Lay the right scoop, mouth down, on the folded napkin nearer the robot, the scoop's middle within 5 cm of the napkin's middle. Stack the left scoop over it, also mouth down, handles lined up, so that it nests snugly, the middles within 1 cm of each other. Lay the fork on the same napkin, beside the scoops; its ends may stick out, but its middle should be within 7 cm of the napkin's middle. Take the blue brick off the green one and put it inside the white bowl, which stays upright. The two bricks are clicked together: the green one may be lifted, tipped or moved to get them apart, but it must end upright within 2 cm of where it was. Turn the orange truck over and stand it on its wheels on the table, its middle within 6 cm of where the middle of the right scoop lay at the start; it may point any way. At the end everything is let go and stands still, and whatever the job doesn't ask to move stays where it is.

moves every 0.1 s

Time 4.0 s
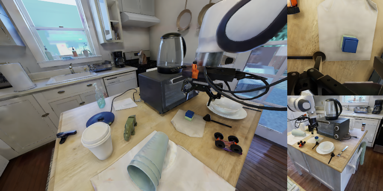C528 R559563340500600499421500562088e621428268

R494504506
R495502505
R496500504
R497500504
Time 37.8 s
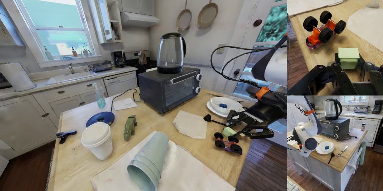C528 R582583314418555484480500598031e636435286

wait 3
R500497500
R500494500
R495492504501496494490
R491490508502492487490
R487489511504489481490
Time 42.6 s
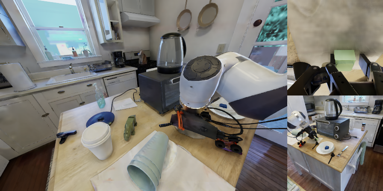C528 R555585343528584547414500551046e596439268

hold
R501499499
R501499498
R501499498
R501484498
R501470498
R501456498
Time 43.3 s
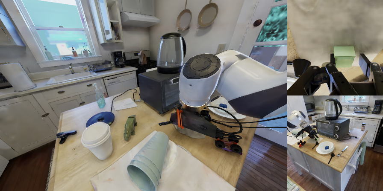C528 R555584343528583548414500551046e596439268

R501446496
R502440492498499500482
R504437489497499500482
R506454487497499500485
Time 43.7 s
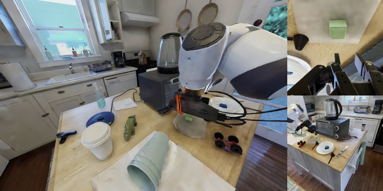C528 R553567346528582549414498552030e604432264

R506471487496499500500
R507488487496499500500
R507497488496499499500
R505499489496499499500
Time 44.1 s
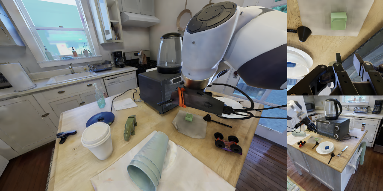C528 R554562345528583549414498552027e609430262

R504499490496499499500
R503497492497499500500
R502496496
R502496498
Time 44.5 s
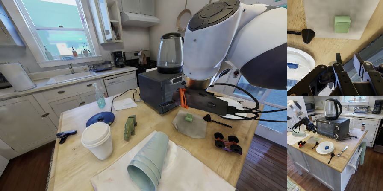C528 R555562342528584547414500551027e610429261

R502498500
hold
hold
hold
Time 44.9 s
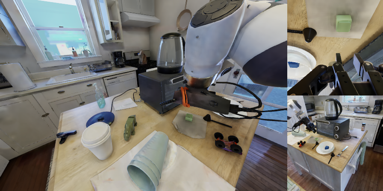C528 R556561342528584547414500551027e611429261

R499501501
R499501501
R499501501
R499501501
R499501501
R499501501
R499501501
R511502508498496501500
R524502516496492502500
R531502519496490503500
R538501522494486504500
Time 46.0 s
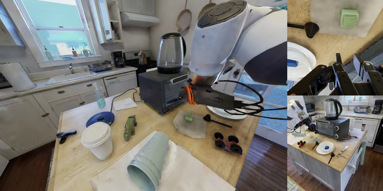C528 R561563347525586544411502546027e613428262

R541500522494483505500
R535498517494484504500
R536498516494483504500
R535499515493482504500
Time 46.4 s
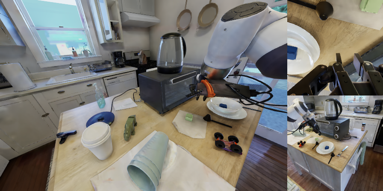C528 R573564354516590541405502532027e619427265

R530500512493483504500
R533501514492483503500
R534501515492482503500
R530500514493484503500
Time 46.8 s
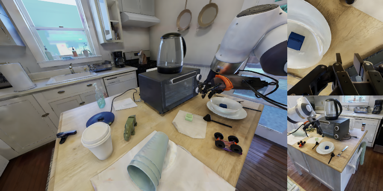C528 R584565359507594535401502516027e624427267

R532501515493484502500
R533502516492483502500
R528502514493484502500
R530502517493483501500
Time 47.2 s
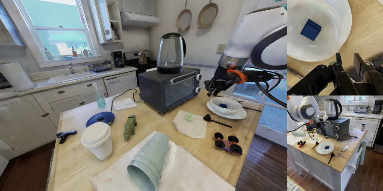C528 R594565364501596527400500501027e627427269

R533503520493482500500
R529503520493484499500
R531505523492484498500
R532506525491483498500
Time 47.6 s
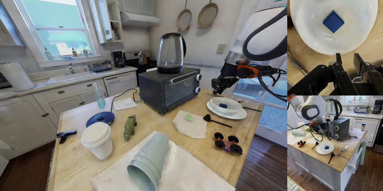C528 R605565369497598520401500485027e630427271

R528507523492485498500
R531507526491484498500
R533508527491483497500
R528508525492485498500
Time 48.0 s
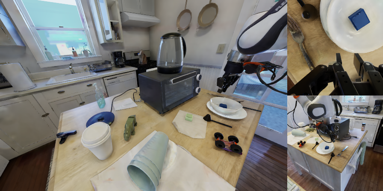C528 R614566373497599512404500470027e632429276

R531508527492485497500
R531508527491485497500
R529508526492485497500
R527508525494489497500
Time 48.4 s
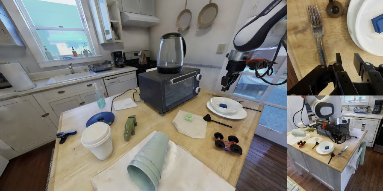C528 R625567380498600504411500455027e634432282

R524509522496493498500
R520509519497496498500
R517508516498498498500
R515507514498498498500
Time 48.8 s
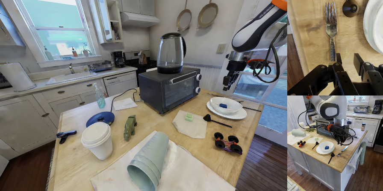C528 R630568384498600501413499451027e635435286

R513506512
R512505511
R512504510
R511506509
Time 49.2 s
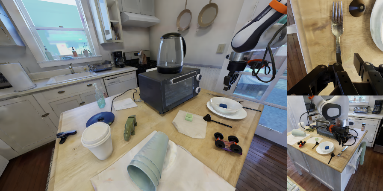C528 R633569386499600501413499450027e635436288

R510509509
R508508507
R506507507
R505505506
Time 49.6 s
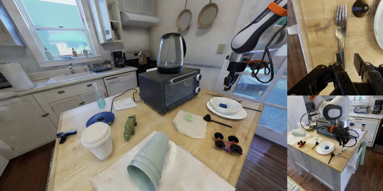C528 R634570386499600500413499450027e636437289

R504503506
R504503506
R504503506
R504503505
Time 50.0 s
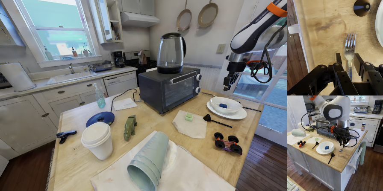C528 R634570387499600501413499450027e636437290

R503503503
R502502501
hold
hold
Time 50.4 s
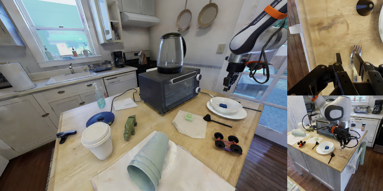C528 R635571388499600500413499450027e636438291

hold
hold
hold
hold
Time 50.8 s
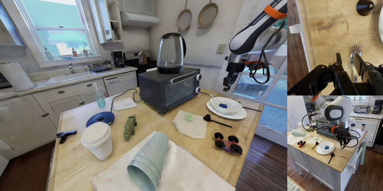C528 R635571388500600500414500450027e635438291

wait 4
R489498509500499500500e498504505
R463497531500497500500e492516518
R437497550500495500500e487528530
R431501553500496500500e485533535
R450507541e489529530
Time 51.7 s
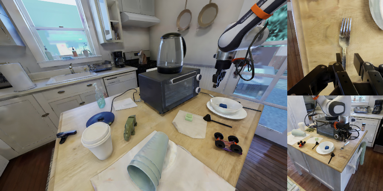C528 R620568397500600500417501445027e632442295

R475511526
R495511515
R502507509
R502504506
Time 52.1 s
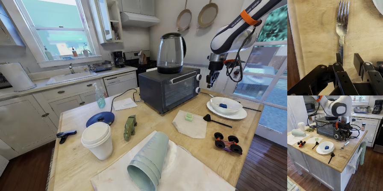C528 R616570402501600500417501444027e631446299

R500502504
R498502502
R497501501
R497501500
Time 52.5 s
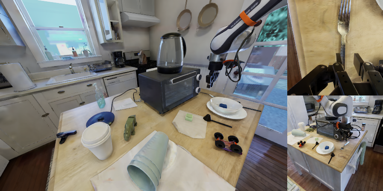C528 R616570403500600500416500445027e631447300

hold
hold
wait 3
R501512499
R500523499
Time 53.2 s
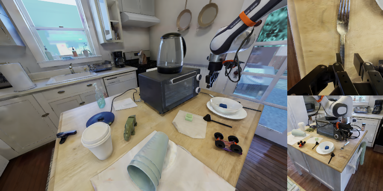C528 R616571402500600499416500445027e631447300

R500524500
R500527502
R500524504
R499521505
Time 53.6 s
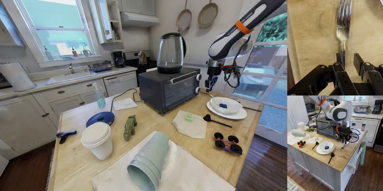C528 R616578401501600498416499445027e631450303

R499517506
R499514506
R499509506
R499508506
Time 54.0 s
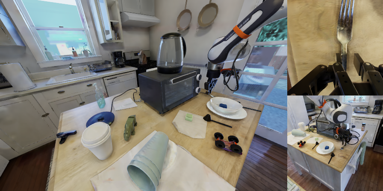C528 R616583401501600498416499445027e631452305

R499509506
R499510506
R499509505
R499508505
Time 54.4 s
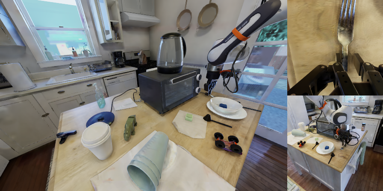C528 R616585401500600498416499445027e630453305

R499506505
R499504506
R499502506
R499501506
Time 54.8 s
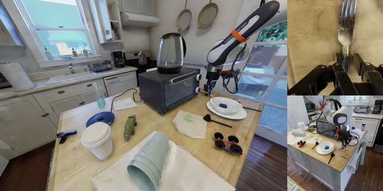C528 R616586401500600498416499445027e630454306

R500501505
R500501505
R500502503
R500502502501500500472
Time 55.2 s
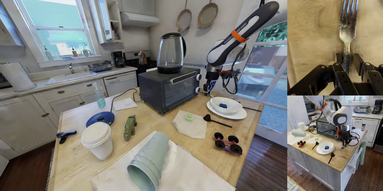C528 R616586402500600499416500445026e630454306

R500501500501500500472
R501501499500500500476
R501498498500500500486
R501498498500500500489
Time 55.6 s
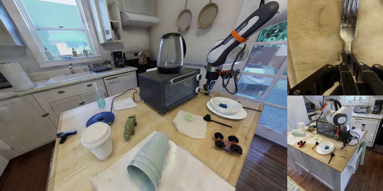C528 R616586403500600500416500445010e630454306

R501498498500500500490
R501498498500500500490
R501498498
R500498498
R500498498
R500498498
R500498498
R500499498
R500499498
R500499498
R500499498
R500499498
R500499498
R500499499
hold
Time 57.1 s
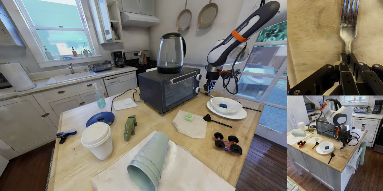C528 R616586402500600500416500445010e630454306

hold
hold
R500493500
R500487500
R501469494500506500490
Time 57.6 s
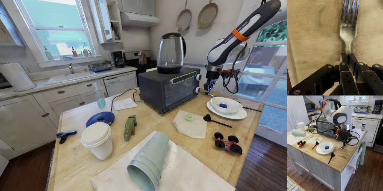C528 R616584403500600501416500446010e631452304

R503452487499511500490
R501447470498518500490
R499446456498522500490
R492459447498523500490
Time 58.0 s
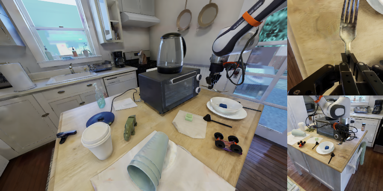C528 R616570398500600502408501460010e631444297

R486471443498522500490
R485481448498520501490
R482488451498519501490
R480491454499520501490
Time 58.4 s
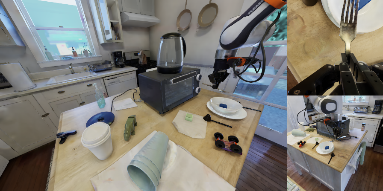C528 R611564383502600500402502478010e630435286

R481493460500519502490
R478494461500519502490
R476495461500520502490
R476495464500519502490
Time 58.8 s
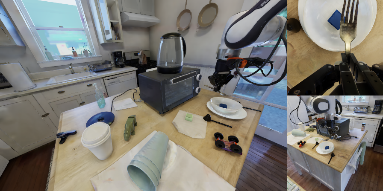C528 R605563371502600499400502496010e629430278

R474496464501519502490
R472497464501520502490
R474497467501519502490
R472498467500519502490
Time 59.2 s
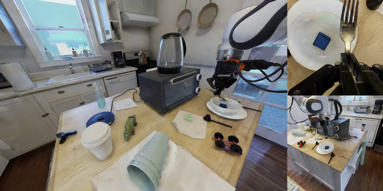C528 R597564360502600500401502514010e629427272

R470499467500520502490
R471499470500518502490
R469501469500518502490
R467502469500519501490
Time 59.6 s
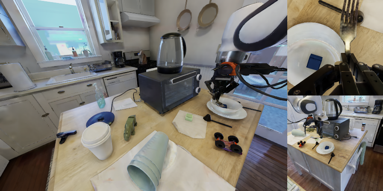C528 R589564350501600500405501531010e628426267

R469502471500518501490
R467504472500513501490
R466506472500508501490
R465507472500504501490
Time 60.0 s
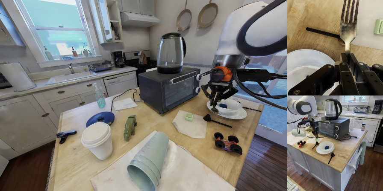C528 R581566342501600500409501541010e626425265

R464511473500503501490
R463514475
R463518477
R467528483
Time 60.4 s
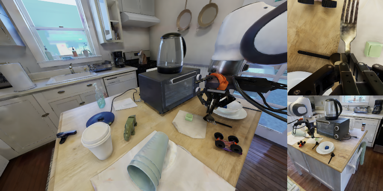C528 R569570331500600500409500543010e623426264

R471539489
R477544494
R484540500
R489533504
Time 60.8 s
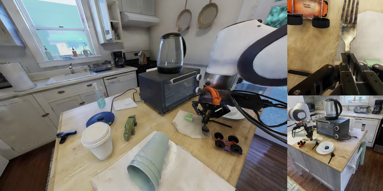C528 R564580327500600500410500543010e618429269

R491523508
R491516510
R492510511
R492507511
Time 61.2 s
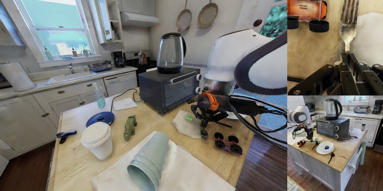C528 R564583326500600500410500543010e616431272

R493506510500501500514
R493505510500501500514
R494505509500501500514
R494506509500501500505
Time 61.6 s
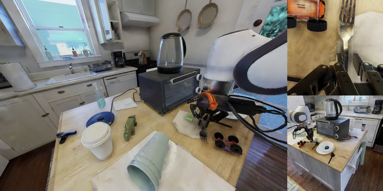C528 R563583327500600500410500543024e615431272

R495506508
R496505506
R498504503
hold
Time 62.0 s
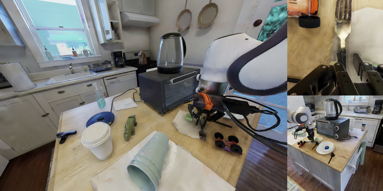C528 R562585329500600500410500544024e614432274

hold
R500498499
R501497499
R501479499
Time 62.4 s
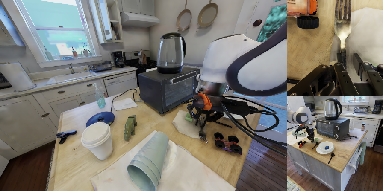C528 R562585329500600500410500544024e614432274

R501461499
R502448498
R503440496
R504453493
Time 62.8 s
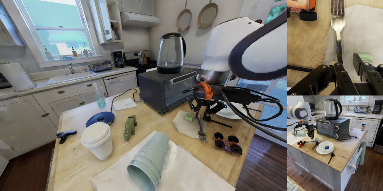C528 R561574331500600502410499544024e618429269

R504469491
R504485489
R505495487
R505498487497500500500
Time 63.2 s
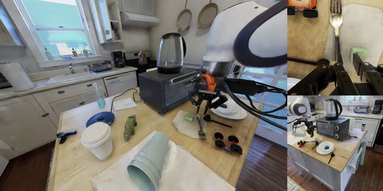C528 R561569332500600502410499544024e621427265

R504498488
R503496491
R503495494
R503496498
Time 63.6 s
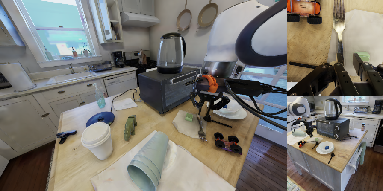C528 R562569329500600500410500544024e621426264

R502497500
R502499501
hold
R500502501
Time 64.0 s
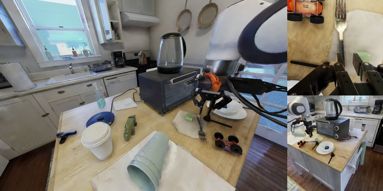C528 R562568329500600500410500544024e622426263

R499502501
R499502501
R499501501
R499501501
R499501501
R499501501
R499501501
R500501502e499501502
R502502504500498500500e499501503
R506502507500496500500e500501504
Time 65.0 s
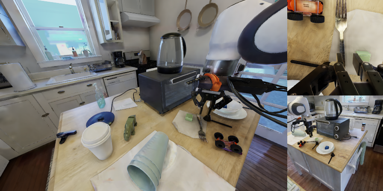C528 R563568329500600500410500543024e622426263

R510502511500493500500e501501505
R515502515500491500500e502501506
R519502519500489500500e503501507
R523502521500486500500e503502508
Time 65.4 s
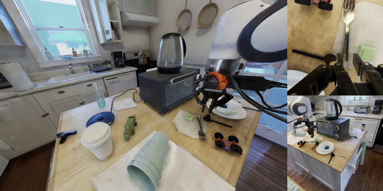C528 R567568332500600500407500536024e623426264

R526502524500484500500e504502509
R530503526500482500500e505502509
R533503528500481500500e505502510
R537503529500480500500e506502511
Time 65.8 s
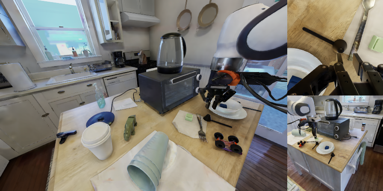C528 R578568340500600500401500517024e626426265

R539503529500478500500e507503511
R541503529500477500500e507503512
R544503529500476500500e508503512
R546503528500476500500e509503512
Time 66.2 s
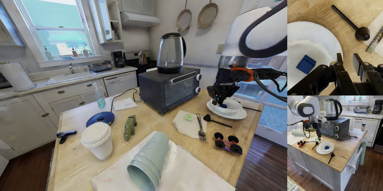C528 R591568347500600500400500493024e629426267

R548503527500476500500e509503512
R549503526500475500500e510503511
R549503524500475500500e510503511
R549503522500475500500e510503511
